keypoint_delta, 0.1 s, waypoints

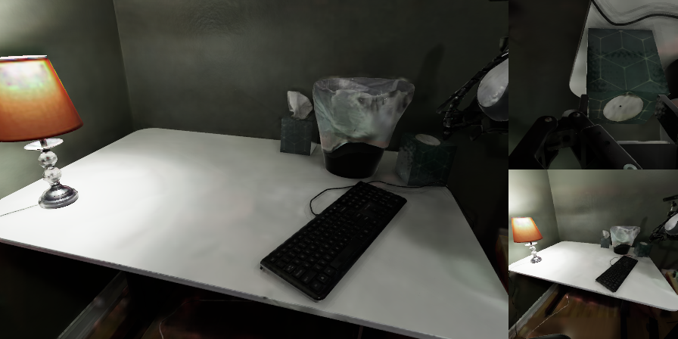R 527 278 770, 1 81 59, -100 -1 2, 67. Camera 451, 0 43 90, 100 0 0

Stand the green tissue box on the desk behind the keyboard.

R510503508504501500495502498
